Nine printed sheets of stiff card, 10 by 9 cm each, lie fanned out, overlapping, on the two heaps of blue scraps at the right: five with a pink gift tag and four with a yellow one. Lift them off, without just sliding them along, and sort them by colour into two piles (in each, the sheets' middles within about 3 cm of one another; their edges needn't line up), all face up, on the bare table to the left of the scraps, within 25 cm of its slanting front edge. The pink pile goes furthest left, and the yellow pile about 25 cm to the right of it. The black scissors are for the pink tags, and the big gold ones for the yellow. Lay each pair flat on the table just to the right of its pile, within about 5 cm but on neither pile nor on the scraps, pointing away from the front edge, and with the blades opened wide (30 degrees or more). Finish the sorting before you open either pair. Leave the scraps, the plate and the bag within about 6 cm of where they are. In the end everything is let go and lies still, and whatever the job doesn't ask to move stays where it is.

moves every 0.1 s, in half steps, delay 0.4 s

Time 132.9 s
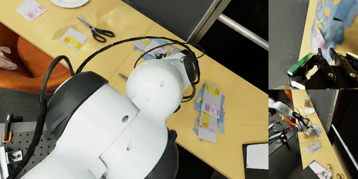C568 R560704368504557582496582444029e508580262

R502510521
R501510517
R499510513
R499510507
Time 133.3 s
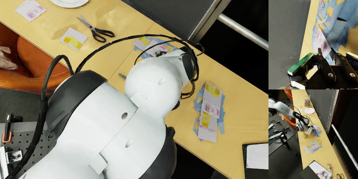C568 R560704371505556582496583444029e508582263

R497508506
R497508506
R499506504
hold
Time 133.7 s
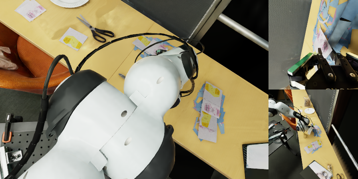C568 R560704372505556582495583444029e507583264

R503502497
R503500497
R501498496
hold
